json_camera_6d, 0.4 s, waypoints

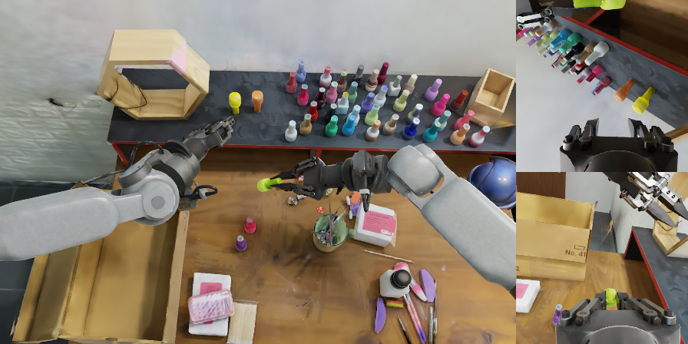R 37 23 948, -85 10 52, 5 -96 27, 16. L -66 -114 916, 44 -53 72, -78 18 60, 46. Camera 1076, 0 -44 -90
{"right": {"position": [0.037, 0.023, 0.948], "rotation": [-0.523, -0.257, -0.813, 0.053, -0.961, 0.270], "gripper": 0.016}, "left": {"position": [-0.066, -0.114, 0.916], "rotation": [0.450, 0.828, 0.333, -0.777, 0.180, 0.603], "gripper": 0.046}}

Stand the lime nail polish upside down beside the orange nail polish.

{"right": {"position": [0.021, -0.042, 0.858], "rotation": [-0.089, -0.225, -0.970, 0.206, -0.957, 0.204], "gripper": 0.000}, "left": {"position": [-0.066, -0.094, 0.837], "rotation": [0.625, 0.779, -0.048, -0.400, 0.372, 0.838], "gripper": 0.047}}
